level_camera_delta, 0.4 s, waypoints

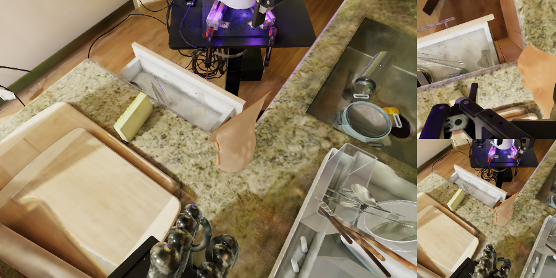R 44 239 358, -1 100 0, 61 1 -79, 89. Camera 537, -1 89 46, 100 1 0

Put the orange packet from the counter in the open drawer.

R485521429500507499500
